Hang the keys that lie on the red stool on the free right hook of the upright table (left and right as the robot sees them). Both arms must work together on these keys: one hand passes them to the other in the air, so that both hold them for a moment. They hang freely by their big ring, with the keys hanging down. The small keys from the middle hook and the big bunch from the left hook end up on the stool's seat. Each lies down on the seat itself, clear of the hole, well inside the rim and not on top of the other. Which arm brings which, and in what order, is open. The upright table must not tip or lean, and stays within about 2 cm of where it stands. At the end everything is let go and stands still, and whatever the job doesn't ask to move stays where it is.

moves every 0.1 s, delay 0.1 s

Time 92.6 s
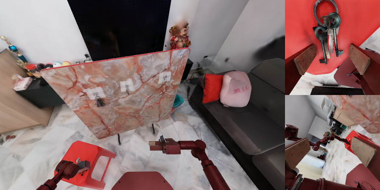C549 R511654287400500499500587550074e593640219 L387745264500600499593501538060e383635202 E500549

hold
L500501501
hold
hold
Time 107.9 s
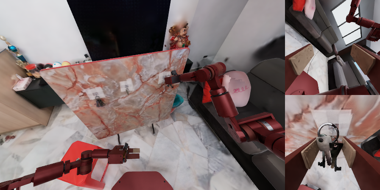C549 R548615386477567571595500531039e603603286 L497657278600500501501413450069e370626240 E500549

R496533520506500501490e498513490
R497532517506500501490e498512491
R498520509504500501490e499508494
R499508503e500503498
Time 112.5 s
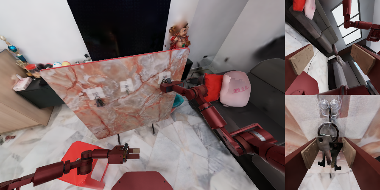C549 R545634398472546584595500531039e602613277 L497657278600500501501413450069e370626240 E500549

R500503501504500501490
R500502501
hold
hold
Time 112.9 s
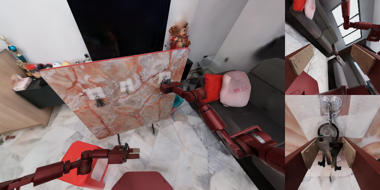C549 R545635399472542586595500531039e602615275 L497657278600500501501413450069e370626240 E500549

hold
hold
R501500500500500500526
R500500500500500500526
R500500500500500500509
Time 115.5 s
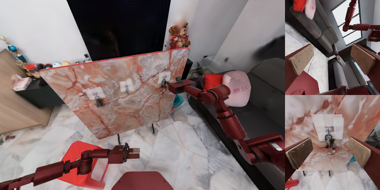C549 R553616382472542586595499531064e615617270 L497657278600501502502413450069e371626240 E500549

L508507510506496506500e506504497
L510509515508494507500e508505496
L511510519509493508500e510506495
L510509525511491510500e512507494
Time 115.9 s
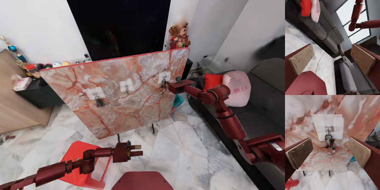C549 R553616382472542586595499531064e615617270 L501661284599511509514420442069e373628239 E500549

L508508531512489511500e513507493
L504507538513487511500e514507493
L499504543514485512500e515508492
L493500548514482512500e516508490
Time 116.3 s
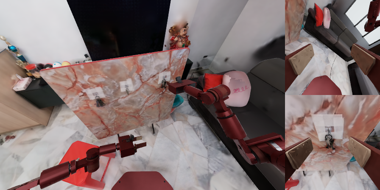C549 R553616382472542586595499531064e615617270 L504664299593523530538436433069e379631236 E500549

L486495552514480512500e516508490
L478491554513478512500e517507490
L469485554514476511500e518507488
L460483550512475510500e517507487
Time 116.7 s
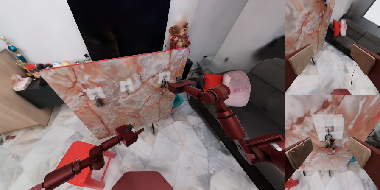C549 R553616382472542586595499531064e615617270 L496661322573529562568460439069e386634232 E500549

L451479547512473511500e518506487
L445477540510472510500e517505488
L440475532509473509500e517505488
L437475524508474508500e516504487
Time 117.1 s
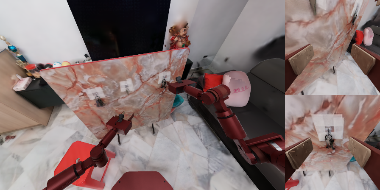C549 R553616382472542586595499531064e615617270 L473652341537525589593482467069e394637227 E500549

L436476516508474507500e516503488
L439478507506475507500e514503490
L443481501505477506500e513502491
L449483496504479504500e512502491
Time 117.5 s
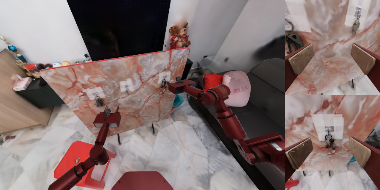C549 R553616382472542586595499531064e615617270 L446642347498517599600494503069e400638222 E500549

L456485493503482504500e510501492
L464488492502486503500e508501493
L476492493502490502500e505501495
L486496496501494501500e503500497
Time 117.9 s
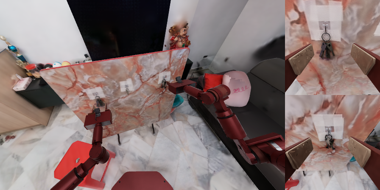C549 R553616382472542586595499531064e615617270 L429636345473512596596499527069e404639219 E500549

L495499499e501500498
hold
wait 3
L498505510e497499508
L491517534501501501500e494498527
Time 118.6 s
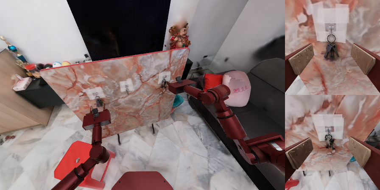C549 R553616382472542586595499531064e615617270 L426636345469512595595499531069e404638220 E500549

L483524552e491495540
L482518542500499500500e493494534
L491505519e498497516
L499498504
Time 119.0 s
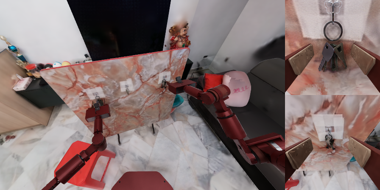C549 R553616382472542586595499531064e615617270 L420644360469511594595499531069e402637232 E500549

hold
hold
hold
L500500500500500500494
L500500500500500500494
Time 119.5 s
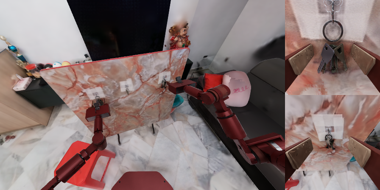C549 R553616382472542586595499531064e615617270 L420644361469511594595499531067e402637232 E500549

L500500500500500500488
L500500500500500500488
L500500500500500500488
L500500500500500500488
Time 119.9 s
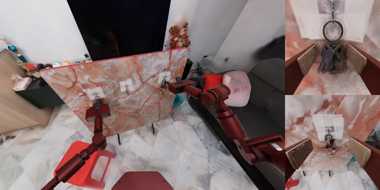C549 R553616382472542586595499531064e615617270 L420644361469511594595499531051e402637232 E500549

L500500500500500500488
L500500500500500500488
L500500500500500500488
L500500500500500500494
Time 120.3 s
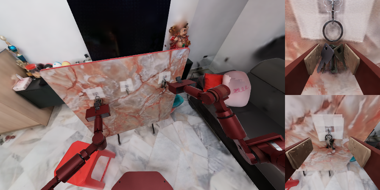C549 R553616382472542586595499531064e615617270 L420644361469511594595499531042e402637232 E500549

L500500500500500500494
L500500500500500500494
L500500500500500500504
hold
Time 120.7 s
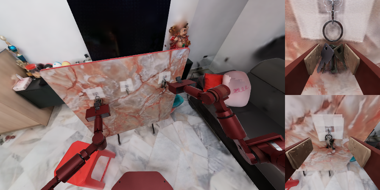C549 R553616382472542586595499531064e615617270 L420644361469511594595499531042e402637232 E500549

hold
L501497498495500499490
L501495496491500498490
L501495496491500496490
L502494496491500496490
L502494496492500497490
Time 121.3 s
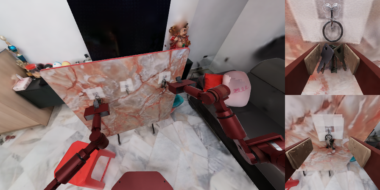C549 R553616382472542586595499531064e615617270 L421642360470523593595501531042e405637231 E500549

L502494495493500497490
L502493493494500497490e500499506
L503492492494500497490e498498507
L504489488495500499490
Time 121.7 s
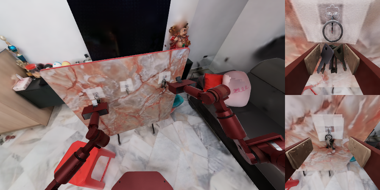C549 R553616382472542586595499531064e615617270 L421639357471534589595500531042e408637232 E500549

L505487484496500499490
L508482476
L510477468498500499490e503501492
L510475465e502500495
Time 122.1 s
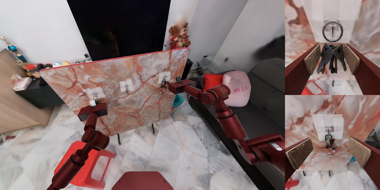C549 R553616382472542586595499531064e615617270 L424632348471539588595500531041e410637230 E500549

L511475465498500499490
L506487481
L502498496
hold
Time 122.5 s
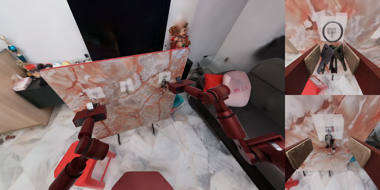C549 R553616382472542586595499531064e615617270 L428624338472541587595499531041e413637228 E500549

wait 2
L497506500499500499490e498500499
L491522498495498497490e495501496
L482542495490496494490e491502492
L474560491487494491490e486503487
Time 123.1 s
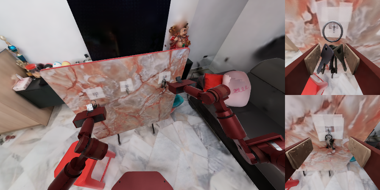C549 R553616382472542586595499531064e615617270 L425630337472546584594497533041e411638226 E500549

L467575484484491488490e481503483
L459587473481488485490e478503480
L453591462479485483490e475502477
L449591451479481482490e474500475
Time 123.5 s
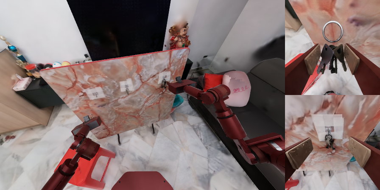C549 R553616382472542586595499531064e615617270 L410664328472572564586489549041e403639219 E500549

L450587441480478481490e474499473
L449579433480475481490e473497473
L451569428482472482490e473495473
L457557429484472483490e475494474
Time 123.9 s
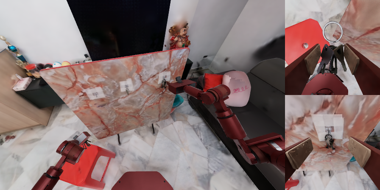C549 R553616382472542586595499531064e615617270 L388701301480593530559487580041e392638208 E500549

L462545432486472484490e477493476
L467534439489473487490e479492478
L474524448491476489490e483492481
L479517457493480491490e486493485
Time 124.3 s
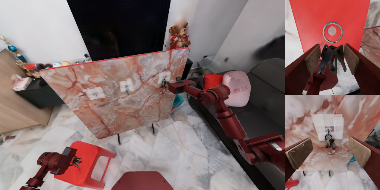C549 R553616382472542586595499531064e615617270 L372719273495600506518495598041e383635198 E500549

L486510471495485494490e490495489
L492505483497492497490e494497494
L497502494e498499498
hold
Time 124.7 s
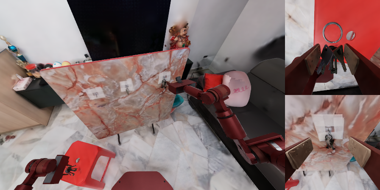C549 R553616382472542586595499531064e615617270 L367723262502600499500501600041e379633194 E500549

hold
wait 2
L500506500e501501502
L499521502500500499490e502503508
L498536502e503504514
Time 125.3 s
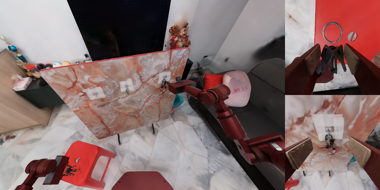C549 R553616382472542586595499531064e615617270 L366726262502600499499501600041e379633195 E500549

L498542500500500499490e504505517
L498537499e504504516
L499523500e503503511
L500508501e501501505
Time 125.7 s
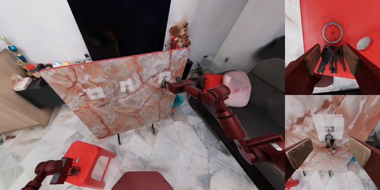C549 R553616382472542586595499531064e615617270 L365741262503600499499501600041e380635200 E500549

hold
hold
hold
hold
L500500501500500499514
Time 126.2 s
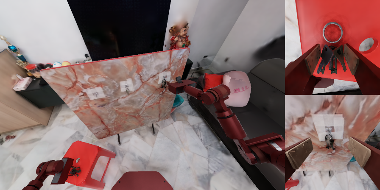C549 R553616382472542586595499531064e615617270 L365743262503600499499501600041e380635201 E500549

L500500501500500499514
L500500500500500500505
hold
hold
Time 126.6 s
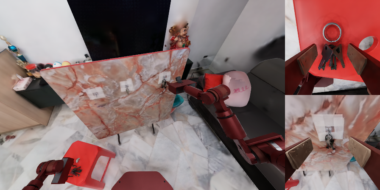C549 R553616382472542586595499531064e615617270 L366743262504600499499501600054e380635201 E500549

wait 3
L500486500
L500472500
L509467502500500503500
L518465502499500505500
L526466505499500507500
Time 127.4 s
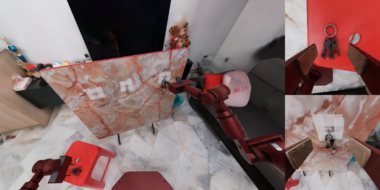C549 R553616382472542586595499531064e615617270 L368731263501600499499501600054e381634197 E500549

L531467506499500508500
L534467506498501508500
L533468506498500509500
L534467507498500509500
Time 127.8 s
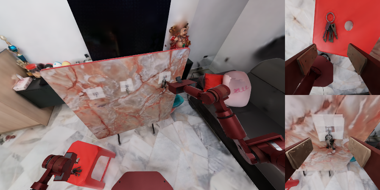C549 R553616382472542586595499531064e615617270 L381717265489599496498504600054e389636196 E500549

L534468507499500508500
L534468507499500508500
L534468506498500508500
L534467508498500509500
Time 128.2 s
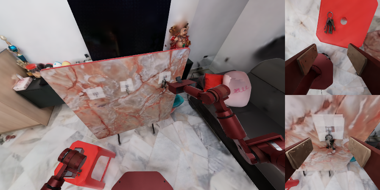C549 R553616382472542586595499531064e615617270 L396703268476597493498506600054e401638202 E500549

L534467508499500509500
L520480505500500505500
L505496501e499500504
L500500500e495500502
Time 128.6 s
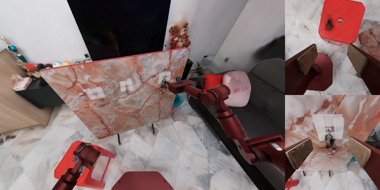C549 R553616382472542586595499531064e615617270 L406692271467594493498507600054e410639209 E500549

hold
hold
hold
L504498507501502499500e499500505
L516493526504508499500e501500517
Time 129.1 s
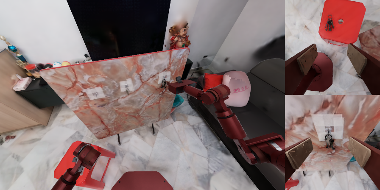C549 R553616382472542586595499531064e615617270 L406692271467594493498507600054e409639211 E500549

L532485549508515499500e503499532
L546476568511521499500e505497547
L557465580514526500500e506492558
L565453587517530503500e508485567
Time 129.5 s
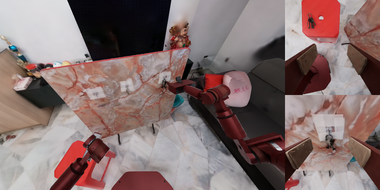C549 R553616382472542586595499531064e615617270 L422684294469594513523494597054e410637226 E500549

L569444586518532507500e509477571
L568438579519532511500e510469571
L564434573519531514500e511462569
L556435564519529517500e511456564
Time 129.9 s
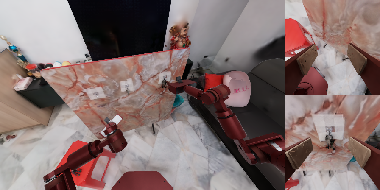C549 R553616382472542586595499531064e615617270 L451660329473582551567478571055e414627255 E500549

L546437556518525520500e511453556
L535442548517520521500e511452547
L525449540515515519500e509456537
L518457533512511517500e508461529
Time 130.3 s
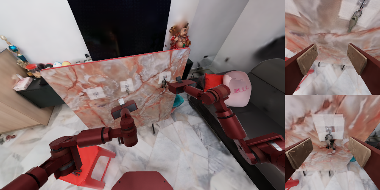C549 R553616382472542586595499531064e615617270 L469635352475558578592488538055e418609277 E500549

L511468524509507512500e506471519
L505480514506504507500e503483511
L501493505502501503500e501494504
hold
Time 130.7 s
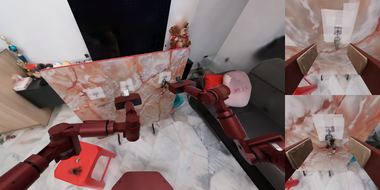C549 R553616382472542586595499531064e615617270 L473624360475544586596499528055e421598285 E500549

hold
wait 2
L502505503e502499500
L505517511499499501500e509495501
L506528521498498502500e517491501
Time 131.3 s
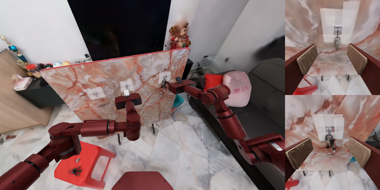C549 R553616382472542586595499531064e615617270 L474626362474544586596500529055e422597285 E500549

L503530527498496501500e522488500
L496523531500495500500e522488500
L494514527502495499500e519489499
L494505518502496499500e513493499
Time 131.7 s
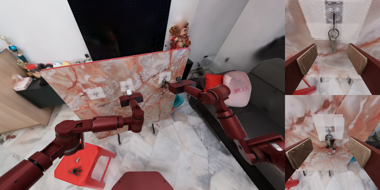C549 R553616382472542586595499531064e615617270 L474637374469545584594501534055e430592285 E500549

L499500506e505497500
hold
hold
hold
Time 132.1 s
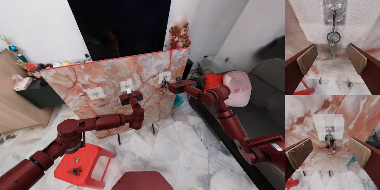C549 R553616382472542586595499531064e615617270 L473637377467544584593500536055e433591285 E500549

hold
L500500501500500500494
L500500500500500500494
L500500500500500500488
L500500500500500500488
L500500500500500500488
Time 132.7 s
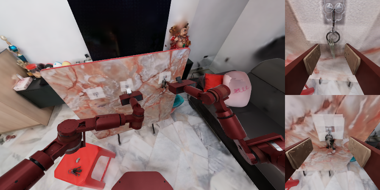C549 R553616382472542586595499531064e615617270 L473638377467544584593500536041e433591285 E500549

L500500500500500500488
L500500500500500500488
L500500500500500500488
L500500500500500500488
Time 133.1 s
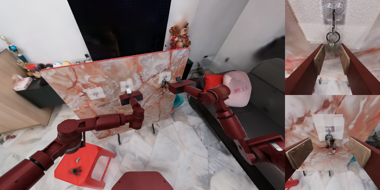C549 R553616382472542586595499531064e615617270 L473638377467544584593500536023e433591285 E500549

L500500500500500500489
L500500500500500500491
L500500500500500500493
L500500500500500500495
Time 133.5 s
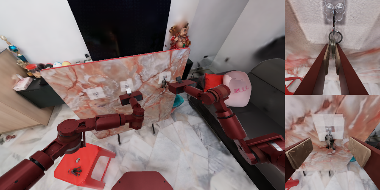C549 R553616382472542586595499531064e615617270 L473637377467544583593500536008e433591285 E500549

L500500500500500500495
L500500500500500500495
L500500500500500500504
hold
hold
